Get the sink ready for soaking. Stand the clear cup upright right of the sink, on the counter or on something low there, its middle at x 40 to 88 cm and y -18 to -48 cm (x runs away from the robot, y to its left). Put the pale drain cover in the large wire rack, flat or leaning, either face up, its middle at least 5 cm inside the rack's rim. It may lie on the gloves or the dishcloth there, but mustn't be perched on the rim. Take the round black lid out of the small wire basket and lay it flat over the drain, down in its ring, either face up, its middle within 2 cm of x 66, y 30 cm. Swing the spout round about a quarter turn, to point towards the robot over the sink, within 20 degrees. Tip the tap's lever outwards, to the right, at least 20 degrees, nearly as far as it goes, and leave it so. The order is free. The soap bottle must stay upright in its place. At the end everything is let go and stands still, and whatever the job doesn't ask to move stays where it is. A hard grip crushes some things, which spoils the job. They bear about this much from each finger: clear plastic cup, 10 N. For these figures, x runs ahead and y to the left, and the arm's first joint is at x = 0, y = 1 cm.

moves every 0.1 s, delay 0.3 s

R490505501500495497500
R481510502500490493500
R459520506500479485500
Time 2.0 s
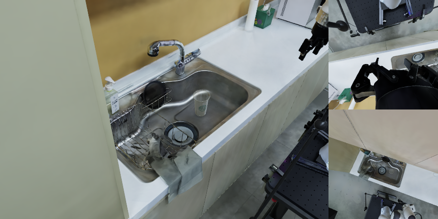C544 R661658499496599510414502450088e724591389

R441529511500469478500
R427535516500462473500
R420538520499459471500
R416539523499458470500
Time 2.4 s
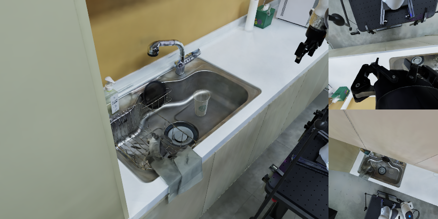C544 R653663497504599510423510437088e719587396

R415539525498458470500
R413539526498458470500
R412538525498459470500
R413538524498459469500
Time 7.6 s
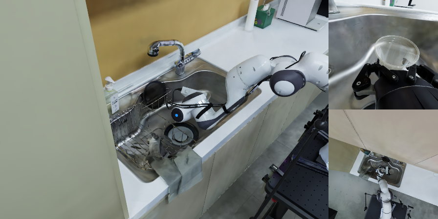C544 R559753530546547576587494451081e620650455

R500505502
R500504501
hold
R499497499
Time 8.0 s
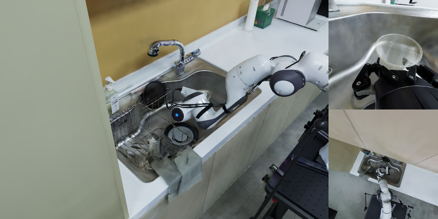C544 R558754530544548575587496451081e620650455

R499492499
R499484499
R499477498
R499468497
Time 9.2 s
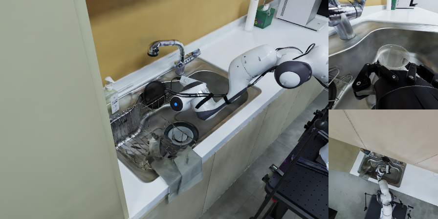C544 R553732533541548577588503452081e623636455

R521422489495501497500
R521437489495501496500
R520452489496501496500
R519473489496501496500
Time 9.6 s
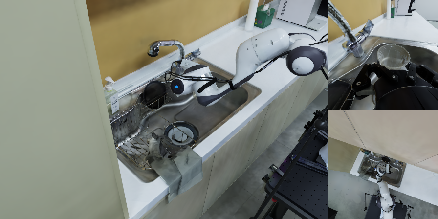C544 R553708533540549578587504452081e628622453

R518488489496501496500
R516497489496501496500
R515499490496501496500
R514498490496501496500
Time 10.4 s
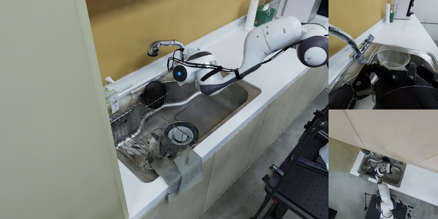C544 R556697532541549576587502451081e632614451

R503499499
hold
R499502501
R498502501
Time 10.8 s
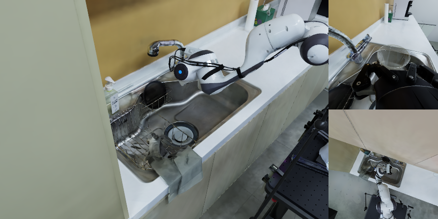C544 R558696530543550575587500451081e633612451

R498501501
R498501501
R498501501
R498501501
R498501501
R498501501
R503497506
R509494511
R523485523
R536477534
R548476545
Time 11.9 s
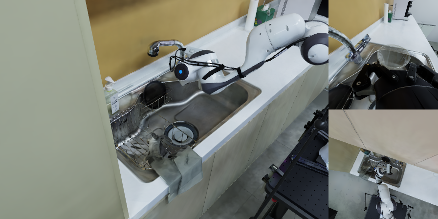C544 R559696531543550575587499450081e635611452

R556478552500497500500
R561484555500496500500
R563491556501495500500
R563495555501495500500
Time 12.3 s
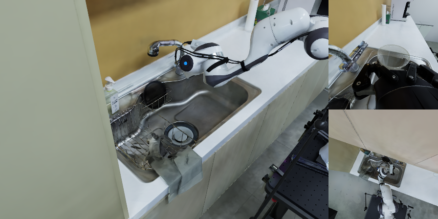C544 R570691543545551573585499448081e640607455

R563497554501496500500
R562497554500496499500
R560496554500496499500
R559496554500496500500
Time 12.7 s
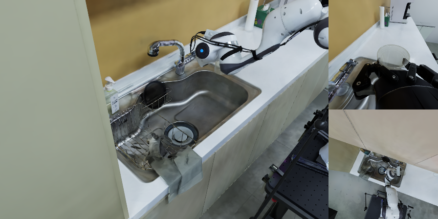C544 R586689560545551574585500448081e648601458

R558497554500496500500
R550503546500496500500
R542509539500496500500
R526518524501496499500
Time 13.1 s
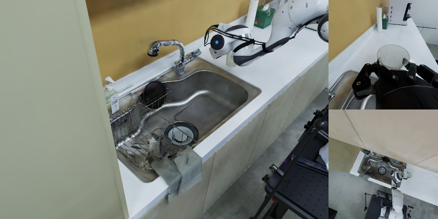C544 R607689580545551573585500448081e656598463

R514526514501496499500
R503529506501496500500
R498529503501497501500
R497527502501497501500
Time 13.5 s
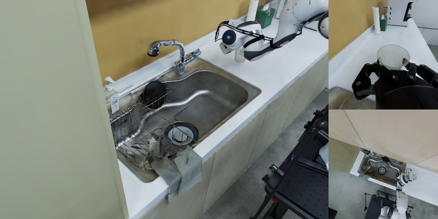C544 R620693590545551574586499448081e659599467

R497524503502498501500
R497519504502498501500
R497515504502498502500
R496509505503498502507
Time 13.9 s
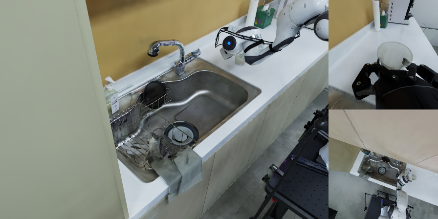C544 R620701590545551573586497449081e658601469

R496504506503498502507
R496502506503498502505
R496501506503498502500
R496501506502498502500
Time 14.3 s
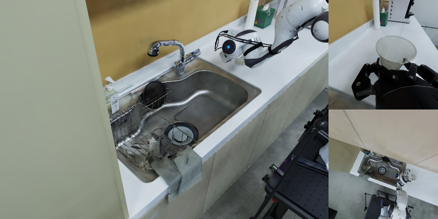C544 R620704590545551573586497449086e657602470

R496501505502498501500
R497501504
R497501503
R497501502
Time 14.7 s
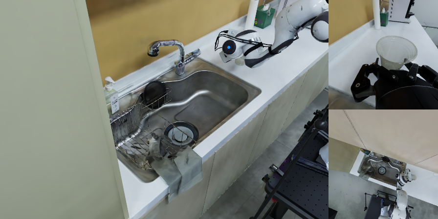C544 R620704590544551574587499450088e657603471

R498501501
hold
hold
hold
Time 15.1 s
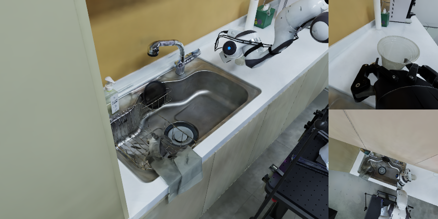C544 R619704591543550575587499451088e656603471

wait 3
R497495493
R493491486
R485481471
R479470457
R475466443497502502500
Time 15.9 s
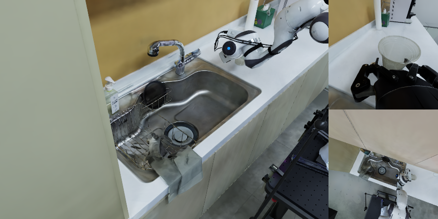C544 R618704591542550575587499451088e656603470

R474466432494504504500
R467480424483507512500
R461494420473509518500
R454505419465510523500
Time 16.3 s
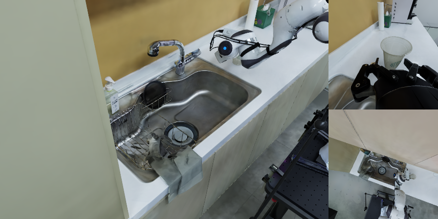C544 R607698581540551576588503452088e655600465

R449510421462510526500
R443513424461509528500
R439514427461509529500
R439518430462508529500
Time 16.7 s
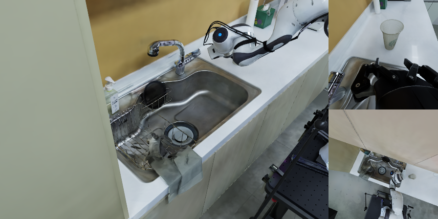C544 R592698557532578553580507441088e658595460

R438521431464507528500
R440530436467506526500
R442538439470505524500
R446547443474503521500
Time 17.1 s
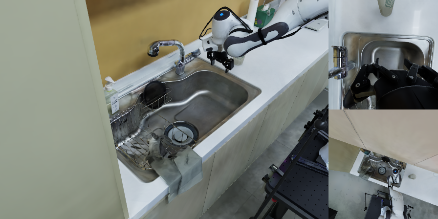C544 R576702538511597521572507431088e659595461

R450552446477502519500
R456559450482500516500
R460563453485499514500
R463567455487498512500
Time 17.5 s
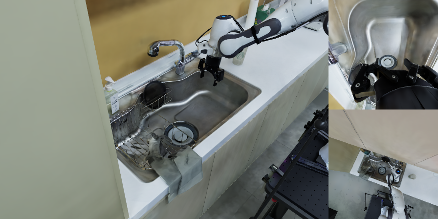C544 R557715519486599491565502424088e657601468

R464568457488498512500
R464568459489498512500
R463567462490498512500
R467554469491498510500
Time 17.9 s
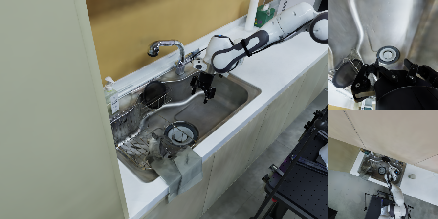C544 R546736507475595480563500423088e651612475

R471541476493498508500
R478521485495498506500
R483505491497498505500
R487495493498497504500
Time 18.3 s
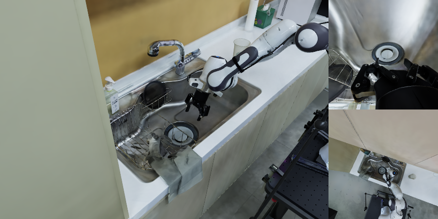C544 R539756498467591473563500423088e646625481

R490492493498497503500
R493492492498497503500
R495494491498497502500
R497495492498498501500
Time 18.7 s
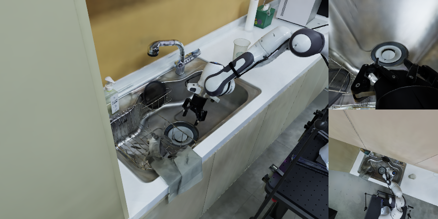C544 R536759498465589472563500422088e645630483

R499497495
R501498497
R501499498
hold
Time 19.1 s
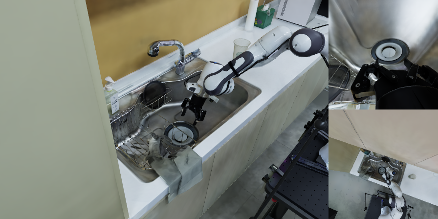C544 R534758496463588470564501423088e645630483

hold
hold
hold
R498506498
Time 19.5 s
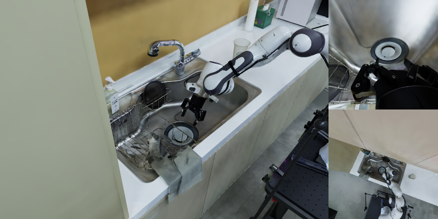C544 R535758495464588470565500424088e644630483

R494513495
R486530489
R479545485
R473557482
R469563482
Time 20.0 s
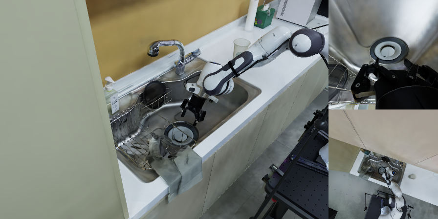C544 R534759494465588469565500424088e643633482

R473554490501502501500
R478542497502503501500
R484528505502503501500
R489519509503503501500
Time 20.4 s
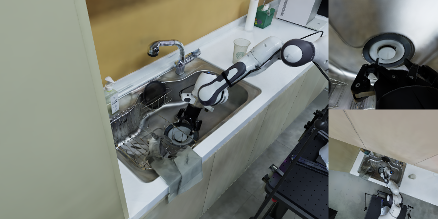C544 R528773485466588467567498426088e637642480

R492512510503503501500
R496511507502502500500
R497509506502502500500
R498508505
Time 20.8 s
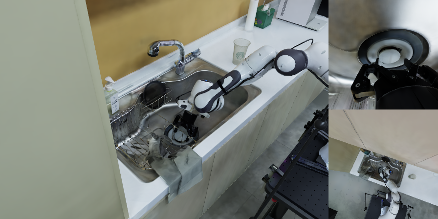C544 R525779485465588467566498425088e634650478

R499508504
R499507504
R499507504
R499505503
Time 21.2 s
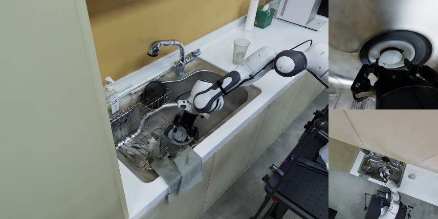C544 R524779485464588467566499425088e634651478

R499503502
hold
hold
hold
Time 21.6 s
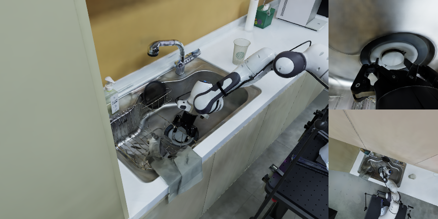C544 R524781486464588469565500424088e634652478

hold
hold
hold
hold
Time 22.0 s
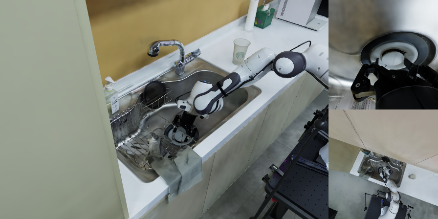C544 R524781486464588469565500424088e634652478

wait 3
R501501500501500500460
R501501500500500500460
R501501499500500500460
R502502499500499500460
R502502499500499500460
R502502499500499500460
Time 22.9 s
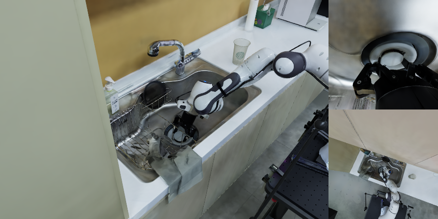C544 R523781487464588470565500424075e634652478

R502502499500499500460
R502502499
R502502499
R502502499
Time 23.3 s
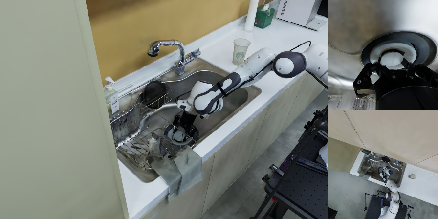C544 R523781487464588470565500424075e634651478

R502502499
R502502499
R502502499
R502502499
R502502499
R502502499
R502502499
R502502499
R502502499
R502502499
R502502499
R502502499
R502502499
R502502499
R502497499
R502492499
R502478499
R502465499
R501437500500503500490
R501410500500507500490
R501389501499510500490
R502376501499511500490
R509376498499512499490
R515381494498512497490
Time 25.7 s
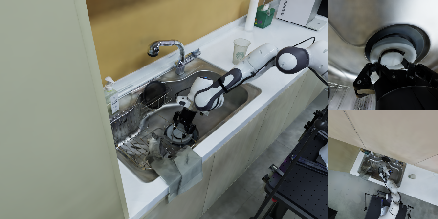C544 R520766488462588472561502421075e635641477

R515392489497513497490
R512401487497513497490
R499421481497516498490
R487439476497519498490
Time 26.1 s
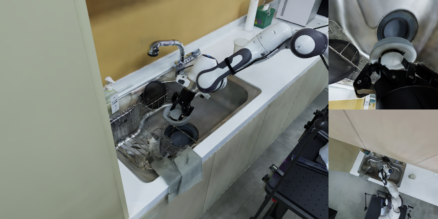C544 R517733491457588479550504413075e640622472

R471461469497522498490
R458476466497525499490
R446484467498527501490
R438488469499527502490
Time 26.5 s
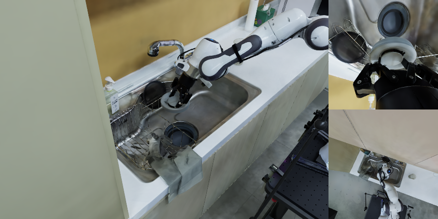C544 R512714486454588485534502406075e641611463

R433491472499528503490
R430493475500528503490
R432499479500527504490
R434504481500525503490
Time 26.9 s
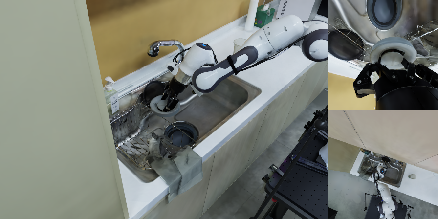C544 R497712475452588497507501400075e632614451

R445517486499520502490
R454526492499517502490
R468541500499512501490
R478552506499508501490
